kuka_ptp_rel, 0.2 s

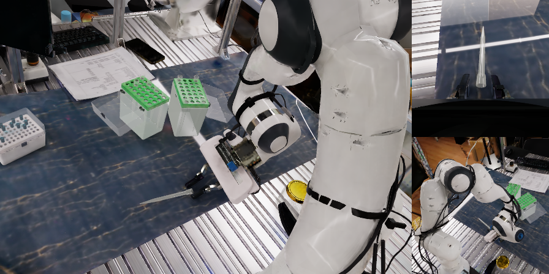R joints 8 26 -31 -149 75 111 -127, 336 9 16, 9 80 -59, 99 -15 -4, 30. Camera -51 442 774, 49 -53 -69, -55 -80 23

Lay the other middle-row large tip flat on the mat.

PTP_REL {A1 -0.07, A2 -0.08, A3 0.00, A4 0.04, A5 -0.20, A6 -0.10, A7 0.16}
GRIP(31.4)
